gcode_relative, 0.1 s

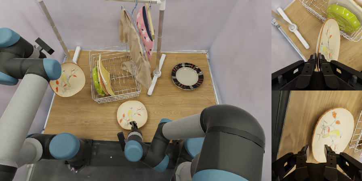R 128 -22 55, 56 -2 -83, 79 30 53, 38. L 368 412 306, 22 -8 -97, -64 -76 -8, 6. Camera -118 -35 981, 47 2 -88, 1 -100 -1

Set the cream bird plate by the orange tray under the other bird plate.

T1 G91 G1 X1.5 Y-0.5 Z-3.5 A0.0 B0.0 C0.0 S37.9
T2 G91 G1 X0.0 Y-0.2 Z-0.3 A0.0 B0.0 C0.0 S0.0
